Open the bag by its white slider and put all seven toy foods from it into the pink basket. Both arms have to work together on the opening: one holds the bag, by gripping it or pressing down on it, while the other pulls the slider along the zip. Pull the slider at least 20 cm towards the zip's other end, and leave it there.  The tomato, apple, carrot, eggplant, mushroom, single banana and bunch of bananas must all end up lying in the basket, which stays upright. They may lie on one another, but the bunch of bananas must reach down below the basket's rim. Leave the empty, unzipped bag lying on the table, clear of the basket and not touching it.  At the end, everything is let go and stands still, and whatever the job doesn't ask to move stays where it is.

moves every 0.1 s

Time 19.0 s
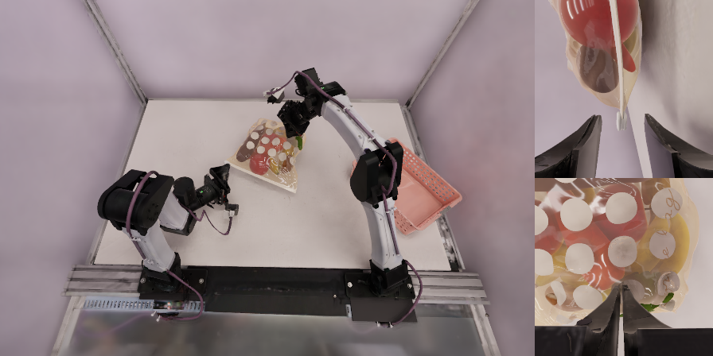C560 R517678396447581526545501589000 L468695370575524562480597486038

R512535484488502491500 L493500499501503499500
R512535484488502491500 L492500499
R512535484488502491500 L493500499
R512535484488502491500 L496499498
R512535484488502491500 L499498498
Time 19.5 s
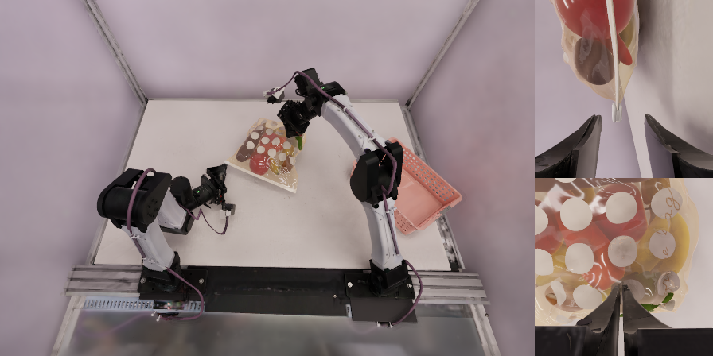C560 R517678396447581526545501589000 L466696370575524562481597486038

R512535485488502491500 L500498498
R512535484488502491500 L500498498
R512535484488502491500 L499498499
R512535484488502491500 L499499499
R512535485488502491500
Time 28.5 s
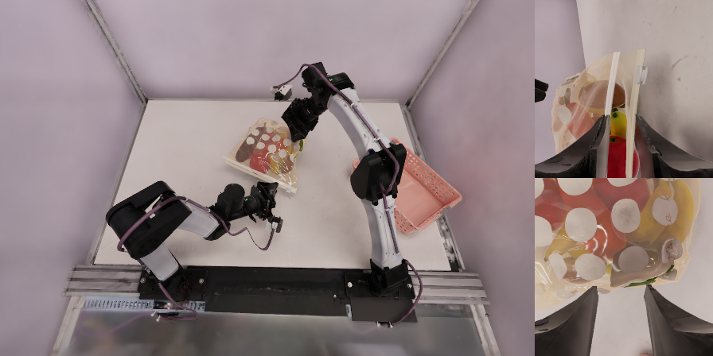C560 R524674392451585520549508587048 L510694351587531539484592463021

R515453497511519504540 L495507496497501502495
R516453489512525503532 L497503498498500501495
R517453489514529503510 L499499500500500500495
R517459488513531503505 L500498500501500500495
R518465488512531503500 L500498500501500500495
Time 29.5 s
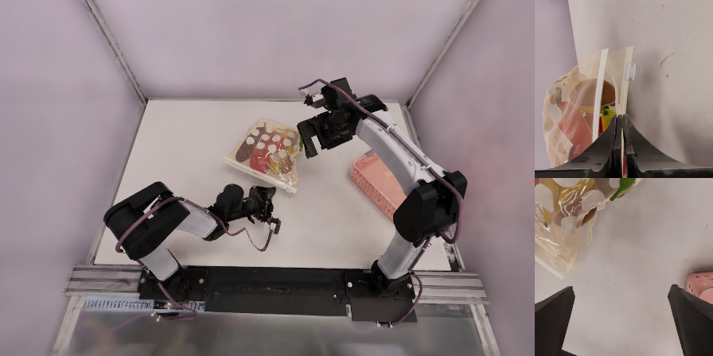C560 R541666371476587542590503544086 L509696350587533538483590461000

R517472485512530501500
R512475492511523502500
R512478493510522502500
R512481493509520501500 L500499500501500500508
R513483490508519501500
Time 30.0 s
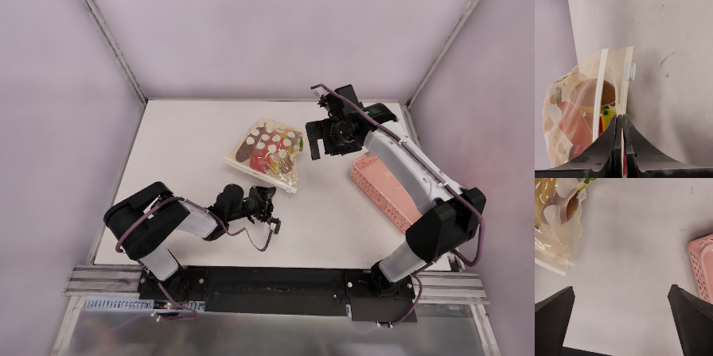C560 R546663364488586549598501521086 L509696350587533538483590461000

R510482491508516501500
R509481492509513501500
R507482494509511501500
R506483493508509501500
R506483494508509501500
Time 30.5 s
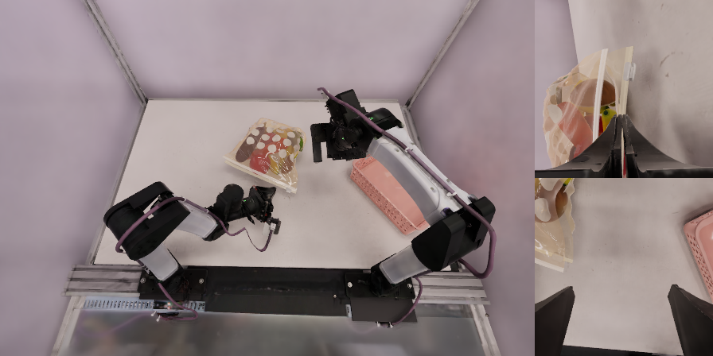C560 R548661360494586551600501510086 L509696350587533538482590461000

R506483494508508501500
R506484494508508501500
R504485496508506500500
R503485499508505500500
R502486502508504501500
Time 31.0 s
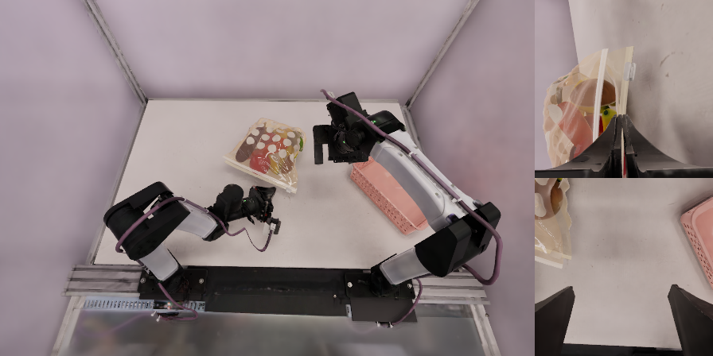C560 R549661358497586551600500505086 L509696350587533538482591461000

R502487503508504501500
R502486503508503501500
R502486503508503501500
R501486504508502501500
R500490505506502501500
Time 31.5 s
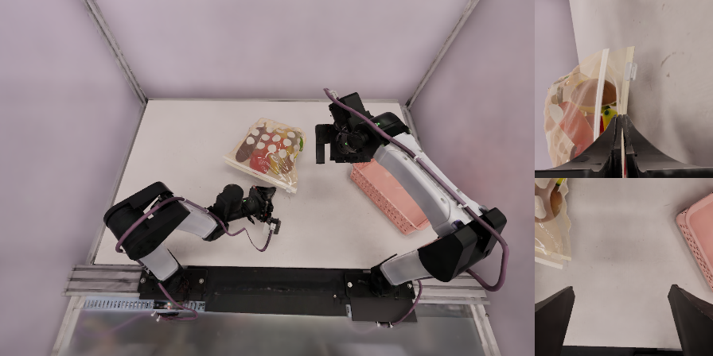C560 R550658357498584555600500503086 L509695350587533538483591462000

R499495505504501501500
R498500505
R498501503
R498501502
R499501501
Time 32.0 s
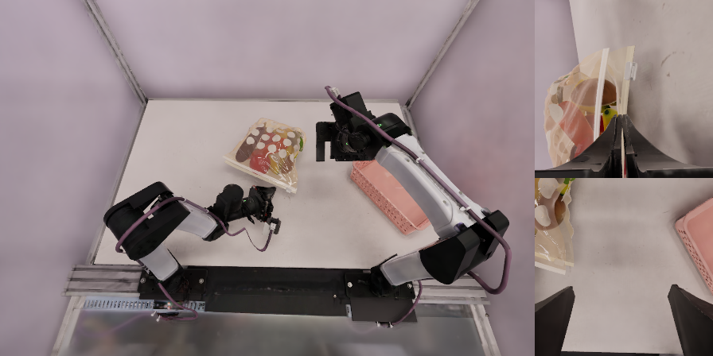C560 R550657358498582558600501502086 L508695350587533538483591462000

hold
hold
hold
hold
R499502500
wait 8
L501501505496499499490
L502501510493499498500
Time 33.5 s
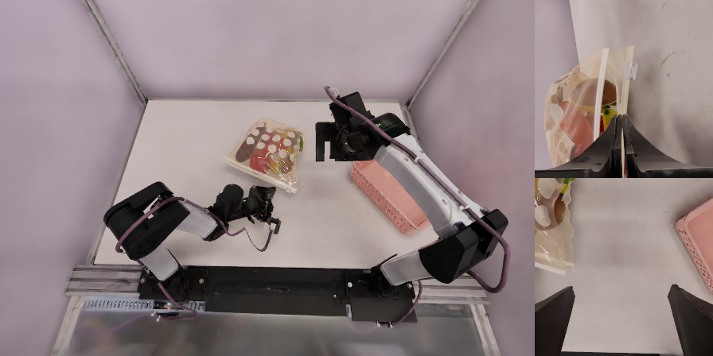C560 R549657358498582557600501502086 L508696350587533538483591461000

L503503520488496496500
L505504530485494495500
L506500533480491494500
L505501529475489495500
L504489521472487494500
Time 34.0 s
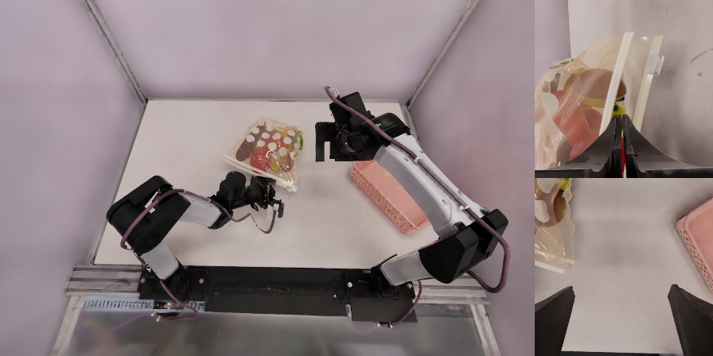C560 R549657358498582557600501502086 L509694360585533541493584447000

L503478518471485493500
L502464518473483491500
L501458521475482490500
L498474516480486494500
L498481518478486494500
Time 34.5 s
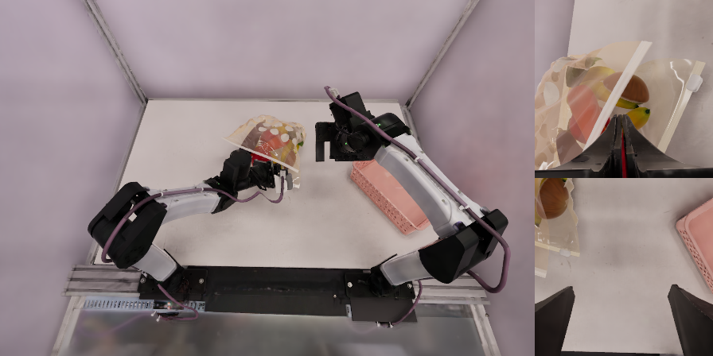C560 R549657358498582557600501502086 L512679365583532546512570429000

L499482519476486494500
L500484517481488495500
L504476523482487494500
L504480525480487494500
L503485523482489495500
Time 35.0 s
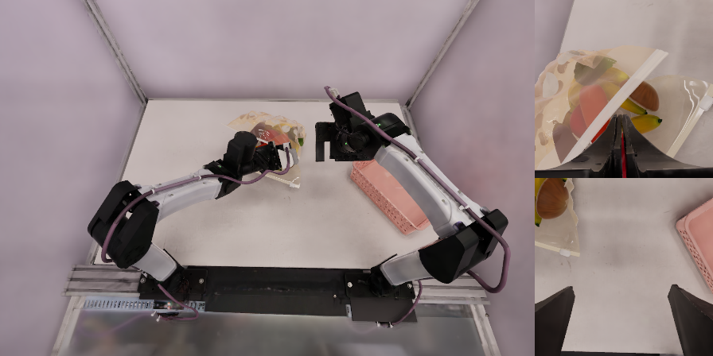C560 R549657358498582557600501502086 L514669372580534550527554420000

L505484529480488494500
L505491530478487495500
L505495526480489496500
L506492529479487495500
L505492530477486494500
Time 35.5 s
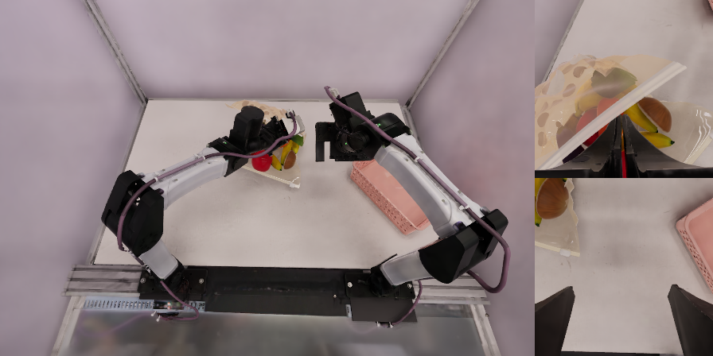C560 R549657358498582557600501502086 L518661381576536553541537417000

L505495526480489496500
L505496530480488495500
L505500531478488496500
L506500531480489496500
L507499535481488495500
